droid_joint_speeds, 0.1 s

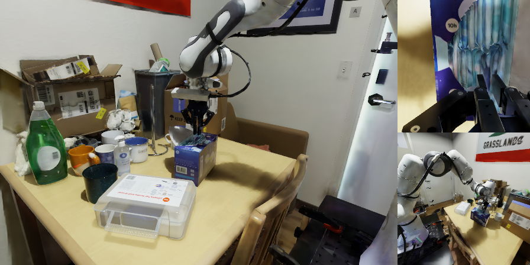R joints -13 31 1 -100 -3 131 61, 648 -140 160, -1 -1 -100, 95 32 -1, 10. Camera 100 499 449, 61 -72 -33, -76 -65 3

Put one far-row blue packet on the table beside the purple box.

[-0.01, 0.01, 0.00, 0.00, 0.01, 0.01, 0.00, 0.87]
